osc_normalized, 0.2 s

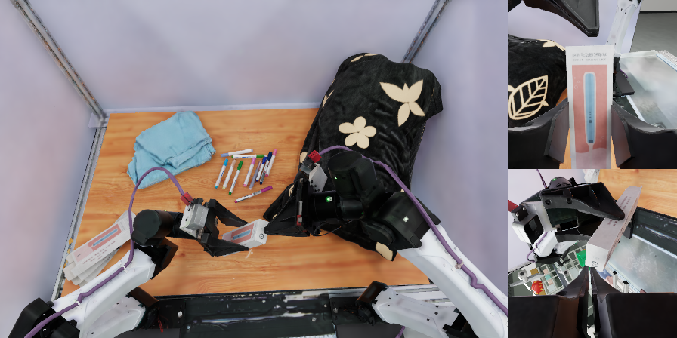R 140 -23 347, 12 85 -51, -10 -50 -86, 1. L 143 29 273, -16 -98 14, -99 16 2, 48. Camera -34 21 902, 49 -2 -87, -2 -100 1

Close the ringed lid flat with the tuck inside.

[0.000, -0.006, -0.003, 0.017, -0.068, 0.009, 0.09, 0.118, 0.134, -0.017, 0.090, 0.005, 0.145, 0.16]
